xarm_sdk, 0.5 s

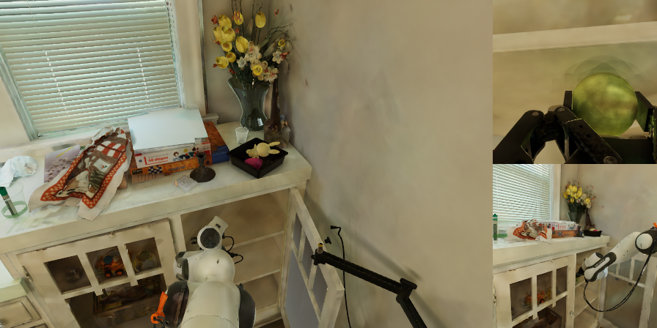R 756 -398 -358, 62 -25 -74, 37 93 0, 62. Camera -123 -2 718, 67 -46 -58, -57 -82 0
arm.set_servo_cartesian([756.1, -398.3, -357.6, -179.6, 42.1, 158.6])
arm.set_gripper_position(599)

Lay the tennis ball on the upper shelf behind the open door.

arm.set_servo_cartesian([756.8, -395.5, -358.8, -180.1, 41.7, 158.3])
arm.set_gripper_position(769)
